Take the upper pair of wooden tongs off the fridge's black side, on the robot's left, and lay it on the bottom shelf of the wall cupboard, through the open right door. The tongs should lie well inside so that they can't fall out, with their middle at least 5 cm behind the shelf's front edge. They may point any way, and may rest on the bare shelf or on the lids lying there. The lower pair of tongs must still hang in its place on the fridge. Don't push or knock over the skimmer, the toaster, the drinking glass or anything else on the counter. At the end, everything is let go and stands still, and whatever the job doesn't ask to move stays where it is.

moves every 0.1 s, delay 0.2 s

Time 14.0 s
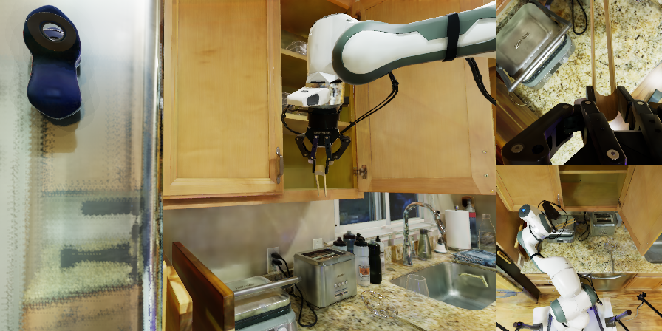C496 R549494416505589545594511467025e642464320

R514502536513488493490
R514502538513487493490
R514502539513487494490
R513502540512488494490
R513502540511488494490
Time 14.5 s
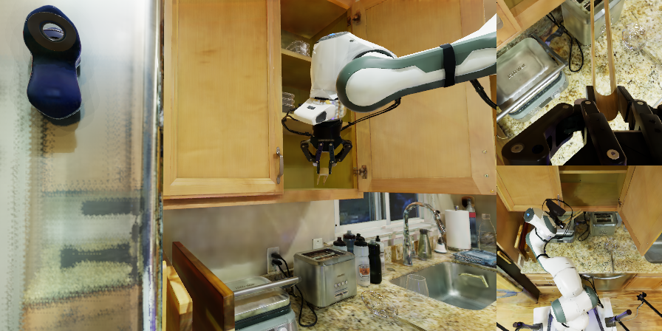C496 R556494431510579560597504478025e643464319

R508502529508490496490
R505502530505492498490
R503502534503494500490
R503501541501495501490
R500501536501496501490
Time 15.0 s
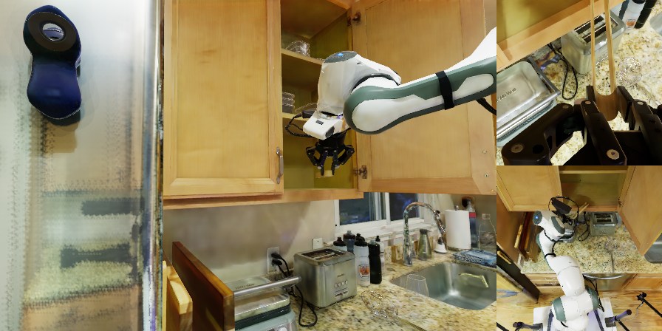C496 R563494445511571569599499485025e644464320

R497499540501496501490
R493498542500496501490
R492498548500496501490
R491497541500497501490
R490497543500497501490
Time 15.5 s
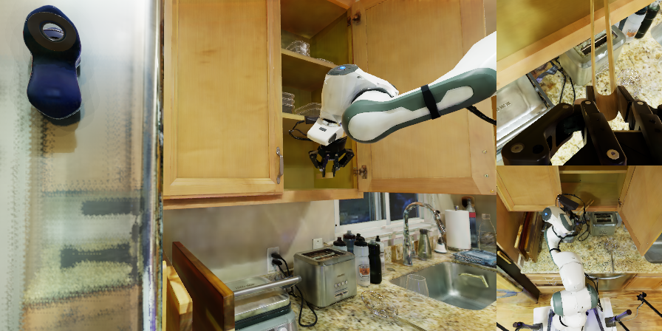C496 R568495459510571570599499487025e640464323

R489497546500497502490
R490496551500497502490
R490496544501497502490
R490496546
R490497547501497501490
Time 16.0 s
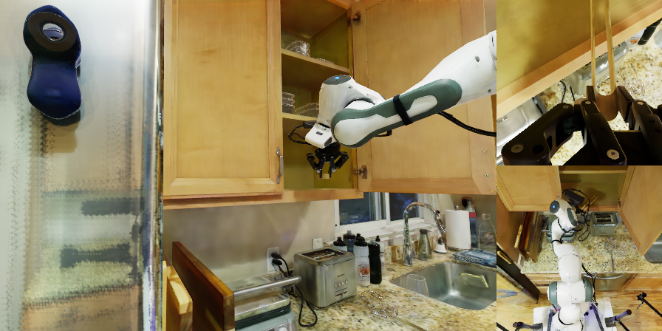C496 R570496473510571569599499487025e631465330

R491497552501497501490
R491497545
R491499547502498500490
R490501549502498501490
R490501550502497501490
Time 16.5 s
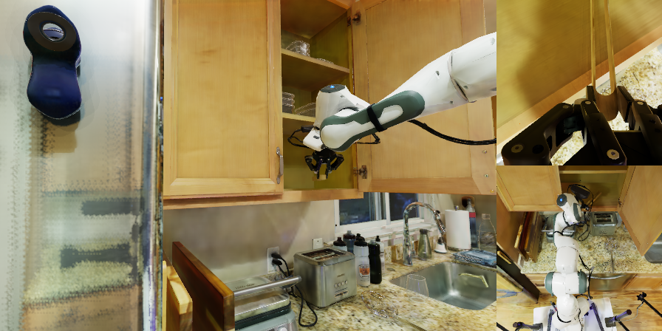C496 R571496487510572569599499487025e620468338

R492505553503497501490
R492509555503497500490
R490507542503497501490
R489510536502497501490
R488512531502497502490
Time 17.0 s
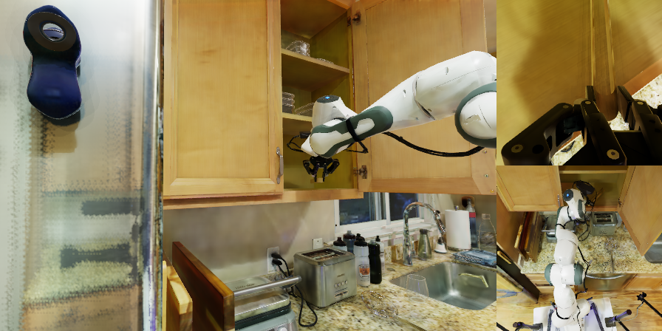C496 R573500502510572569599499487025e611474348

R487511526502497502490
R488511522502497502490
R488508516502497502490
R488505511502496503490
R488501507501496503524
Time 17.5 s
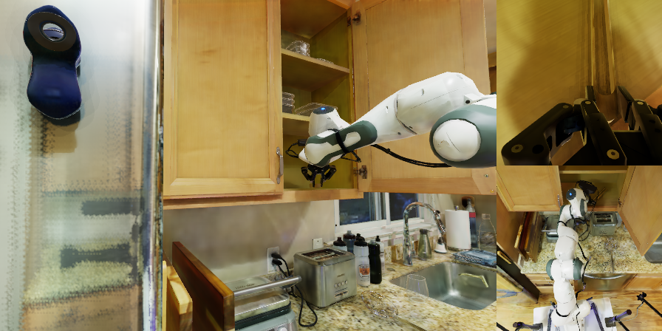C496 R573505511512571569599497486025e607479355

R488499505501496503524
R489499504501496503524
R489499504501497503517
R489500504501497503508
R491500504501497503500
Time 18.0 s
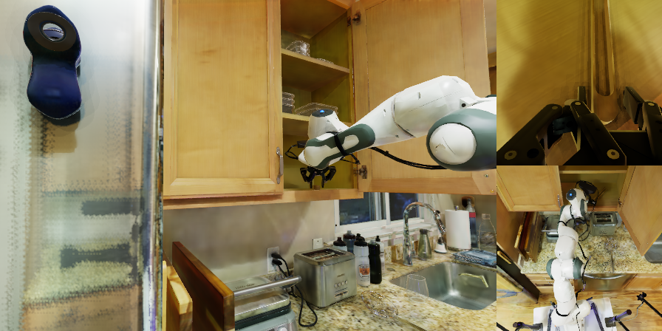C496 R573506512511571570599497487045e606480356

R494500504
R497500503
hold
hold
hold
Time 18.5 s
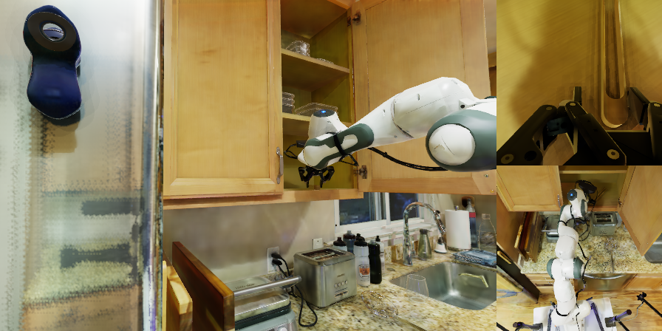C496 R570506513507571570599500489049e606481356

hold
R499493491
R499487482
R497477469
R498469456
R501465442
R504466432496503500500
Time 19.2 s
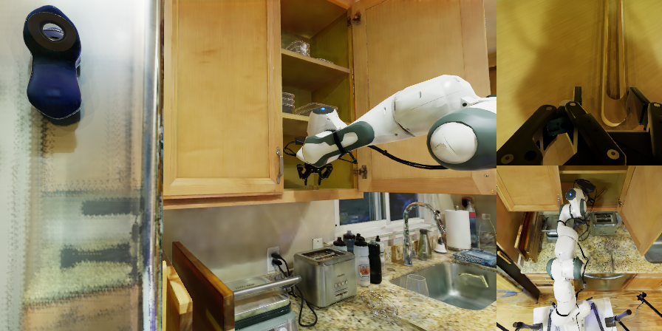C496 R568501511506569572600500491049e607479355

R507470430496503500500
R509474432496503501500
R510482440496503501500
R510487446496503501500
R510497460496503501500
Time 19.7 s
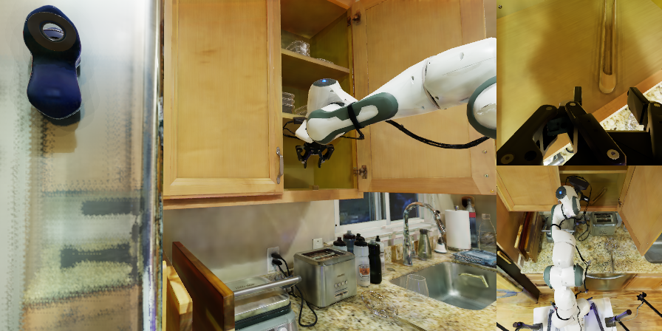C496 R564485493506568573600499492049e613472343

R510504472497503500500
R510510482497504500500
R510512487498504500500
R509511488498504500500
R509509488498504500500
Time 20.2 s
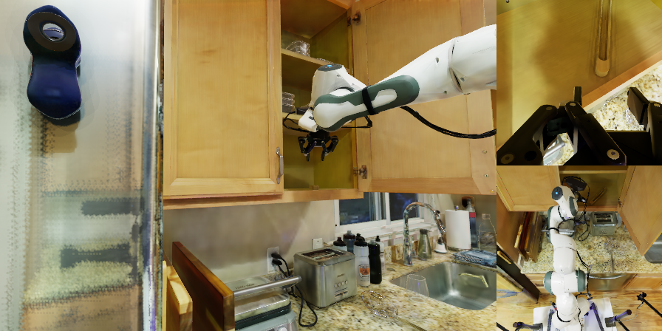C496 R565480485505570572600500493049e619468338

R508506489498503500500
R506503491
R504501495
R502501498
hold
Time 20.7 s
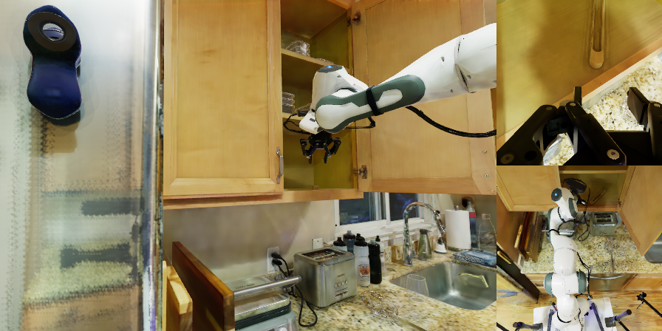C496 R567483482508571570599500489049e621467336

R500500502
R499500503
R499499503
R499499503
R499499503
R499499503
R499499503
R499499503
R499499503
R499499503
R500498503
R500497503
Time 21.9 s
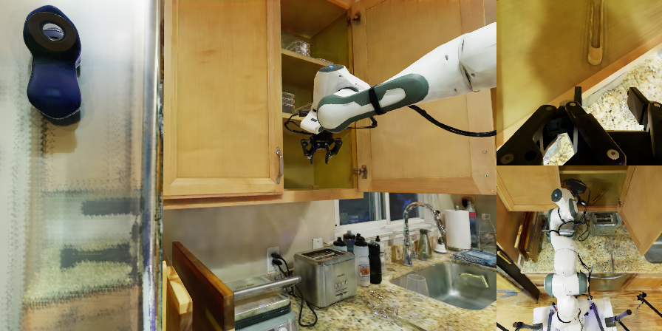C496 R567483481508571570599500489049e622467335

R500497502
R499498501
hold
hold
hold
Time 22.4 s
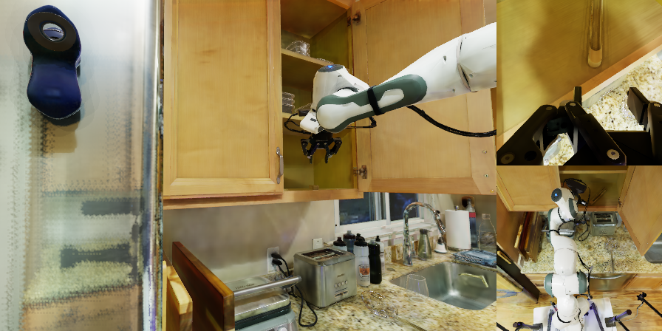C496 R567483482508571570599500489049e621467336

hold
hold
hold
hold
hold
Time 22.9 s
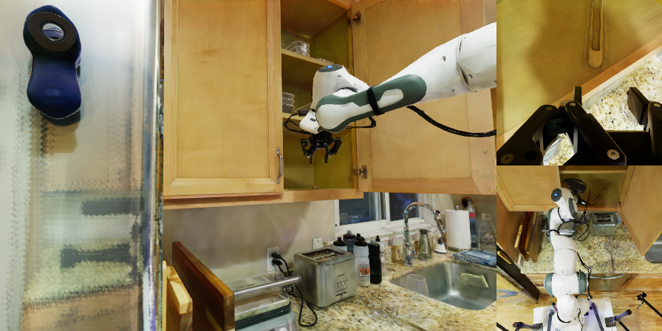C496 R567482482508571570599500489049e621467336

done
